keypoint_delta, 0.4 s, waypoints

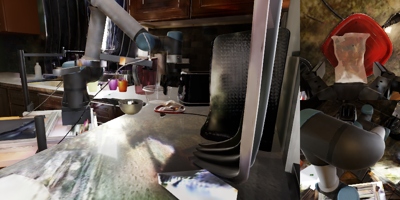R 123 202 1047, 0 100 0, -90 0 -44, 84. Camera 294, 0 22 97, 100 -1 0

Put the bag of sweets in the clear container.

R498566501504499504497499498
